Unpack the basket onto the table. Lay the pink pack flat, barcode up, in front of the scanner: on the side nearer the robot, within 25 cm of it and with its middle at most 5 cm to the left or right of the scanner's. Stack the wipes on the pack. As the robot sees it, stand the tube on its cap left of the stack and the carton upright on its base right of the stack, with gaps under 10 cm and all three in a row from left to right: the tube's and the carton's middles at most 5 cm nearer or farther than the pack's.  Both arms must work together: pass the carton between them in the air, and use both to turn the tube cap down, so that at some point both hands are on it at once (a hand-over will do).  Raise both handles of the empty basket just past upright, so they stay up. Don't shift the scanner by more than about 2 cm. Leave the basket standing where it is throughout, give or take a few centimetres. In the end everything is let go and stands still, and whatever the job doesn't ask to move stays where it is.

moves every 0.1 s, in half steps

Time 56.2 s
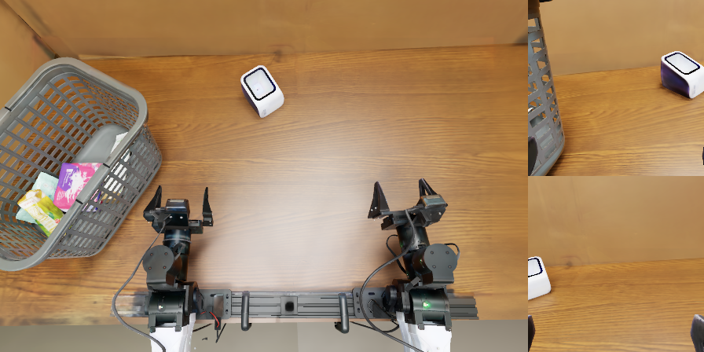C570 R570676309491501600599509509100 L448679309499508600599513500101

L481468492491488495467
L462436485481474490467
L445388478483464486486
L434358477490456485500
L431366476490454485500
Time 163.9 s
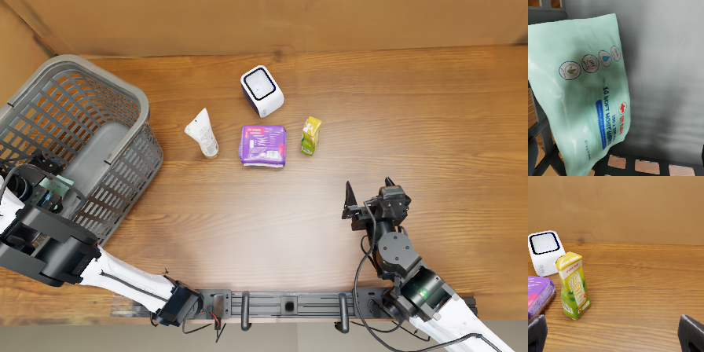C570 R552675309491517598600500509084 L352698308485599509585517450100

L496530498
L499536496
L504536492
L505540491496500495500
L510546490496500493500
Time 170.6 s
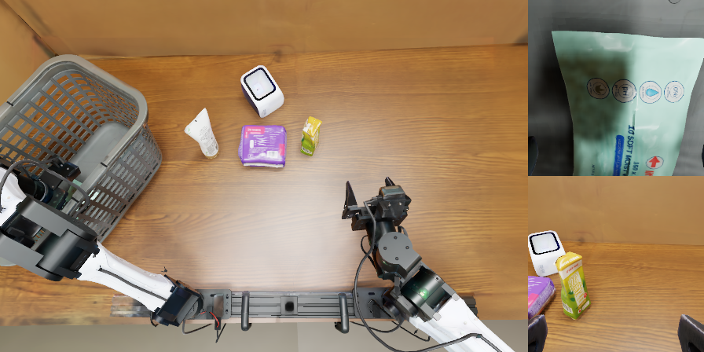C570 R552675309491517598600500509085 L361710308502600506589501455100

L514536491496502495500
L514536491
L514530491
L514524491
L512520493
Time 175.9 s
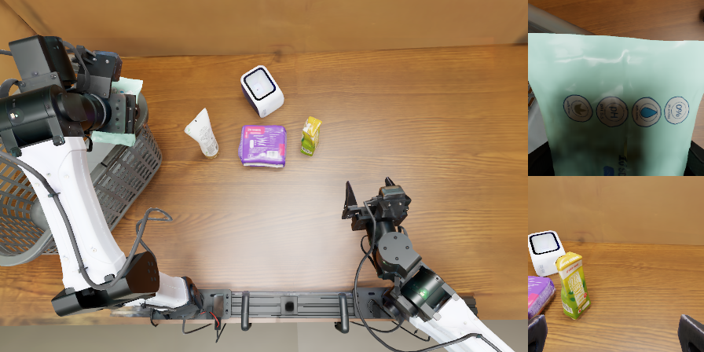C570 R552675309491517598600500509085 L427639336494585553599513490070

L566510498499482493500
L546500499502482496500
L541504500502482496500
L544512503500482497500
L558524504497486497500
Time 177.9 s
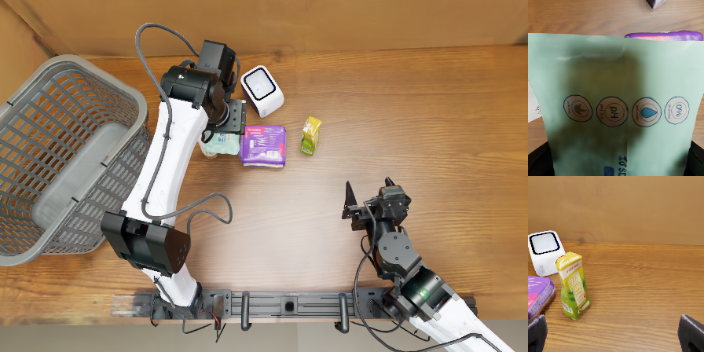C570 R552675309491517598600500509085 L473671343502597526600500492070

L543560527489490499500
L532544523492490499500
L532542526493490498500
L534540532493490498500
L540552532492490499500
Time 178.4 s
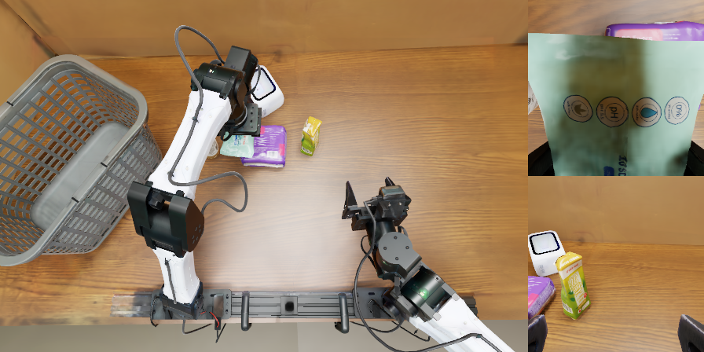C570 R552675309491517598600500509085 L481685346500599514600501493070

L532544526493492498500
L528546524492492499500
L529544528494490499500
L530550527493492501500
L527550520491492502500
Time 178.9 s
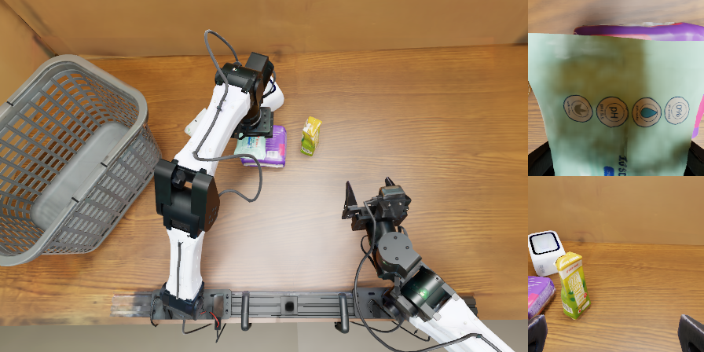C570 R552675309491517598600500509085 L487698349500600505600501494070

L517538517497492500500
L507526518502492499500
L500520513504494499500
L498526507503494500500
L494532499500494503500
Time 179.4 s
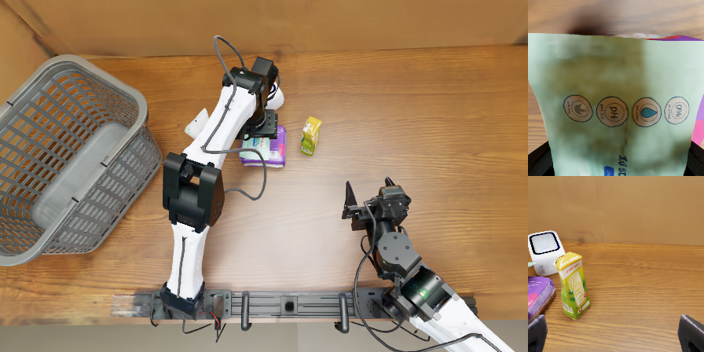C570 R552675309491517598600500509085 L489704351501600504600500495070

L494520499500494503500
L494516502500494503500
L494516502501494502500
L494522502500494503500
L493524501500494503500
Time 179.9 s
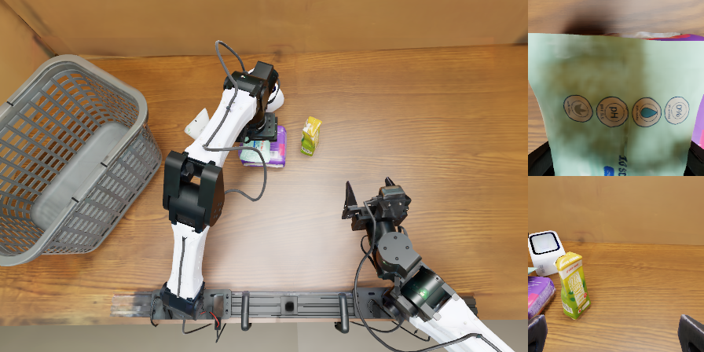C570 R552675309491517598600500509085 L489707351501600504600500495070

L494518502500494503500
L493514501500494503500
L493510501500494503500
L493510501500494503500
L493508501500494503500
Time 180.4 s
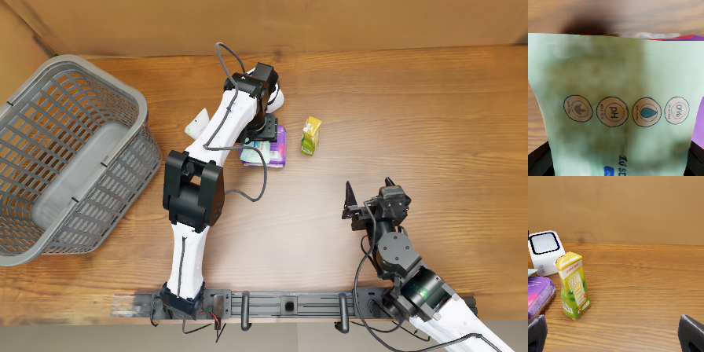C570 R552675309491517598600500509085 L489708350501600504600500495070

L494508502500494503500
L494506502
L496506501
L496506501
L496506501
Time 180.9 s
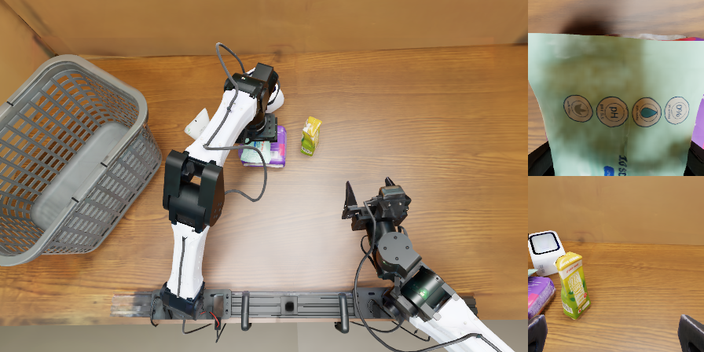C570 R552675309491517598600500509085 L489708350501600504600499497070

L496506501
L496504501
L496504501
hold
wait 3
L500500500500500500529
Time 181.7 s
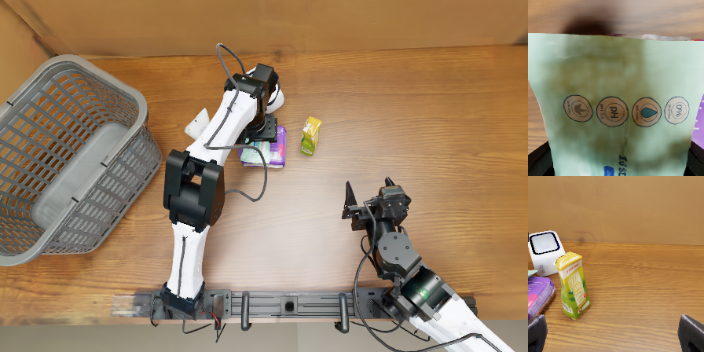C570 R552675309491517598600500509085 L489709351500600504600500498077

L500500500500500500529
L502498499500500500514
hold
L500496500
hold
L500496500
L502496499
L503474500
L501452502
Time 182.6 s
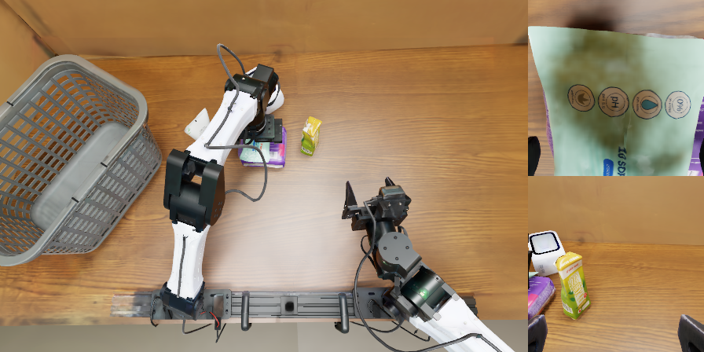C570 R552675309491517598600500509085 L488708350499600502600501498097

L502428506
L507416518509500495500
L486418501518510506495
L466420484527518517495
L444408463530526527493
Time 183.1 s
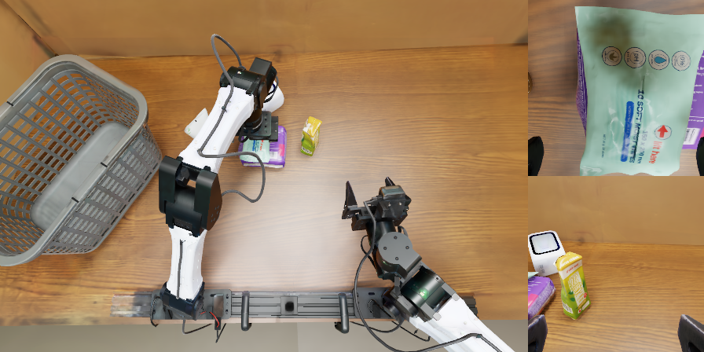C570 R552675309491517598600500509085 L484699347493600505600507495092

L438388463537532532493
L434386467538534533493
L429396468536534538493
L423406476532534541493
L421408482531532544493
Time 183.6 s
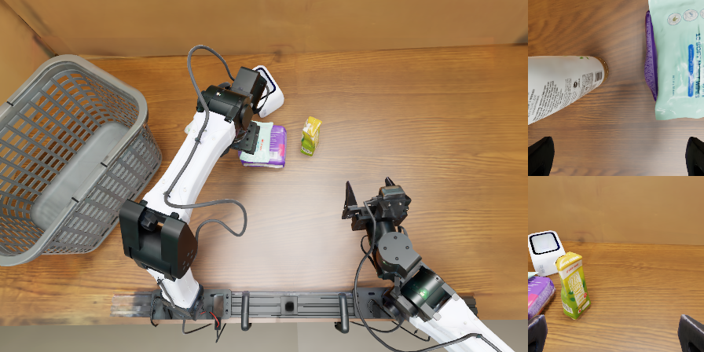C570 R552675309491517598600500509085 L471681340477593529594529481079

L420412494530530545493
L415412500528528550493
L412414510525524552493
L409416513523520556493
L407416517522514557493
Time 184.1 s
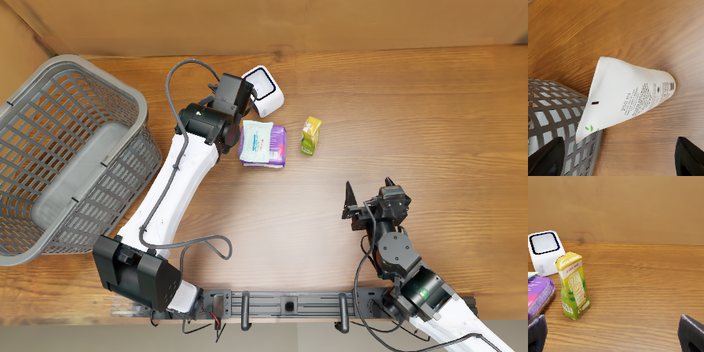C570 R552675309491517598600500509085 L458669342459577549578557475065

L412416516518510560493
L417414519516504560493
L422412518514500561493
L428410520513494559493
L431410520511490561494
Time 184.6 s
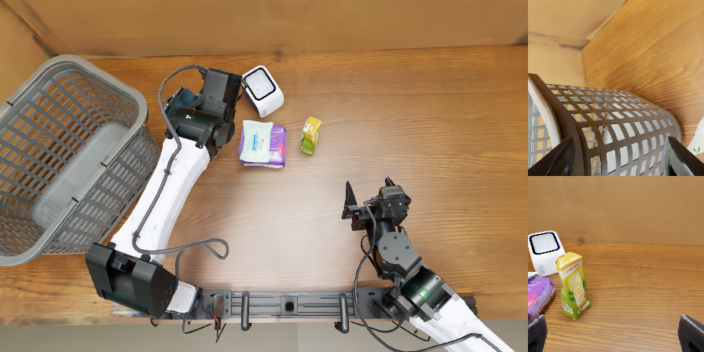C570 R552675309491517598600500509085 L447656349439553559554582483052

L438410525510486559500
L442414530507482559500
L445444522502482550500
L449464511501482538500
L459478495496486527500
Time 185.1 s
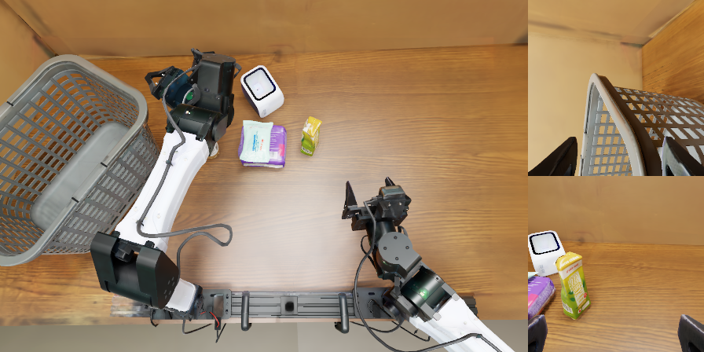C570 R552675309491517598600500509085 L438646356423528557531595495050

L469500487490492519500
L475508489492496512500
L477510488494496508500
L479504487497496505500
L480498488
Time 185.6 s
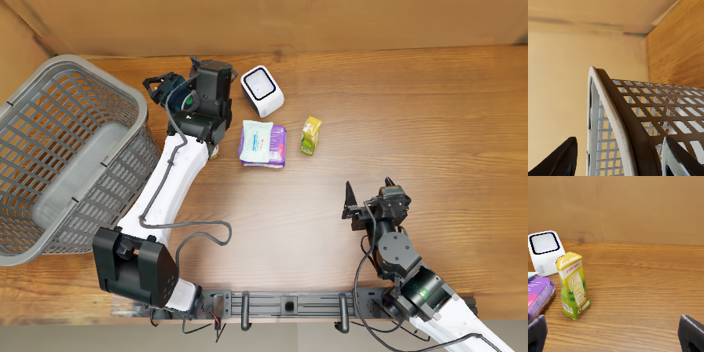C570 R552675309491517598600500509085 L436650356421526555525596491050

L479494487
L479492487
L481486487
L486478486
L488474489
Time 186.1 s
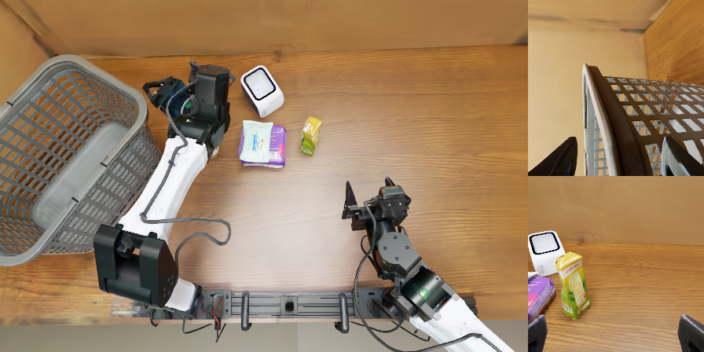C570 R552675309491517598600500509085 L434654355420526554524596490050

L490472488507500499500
L488472489507500499500
L490472488
L491478492
L497488497
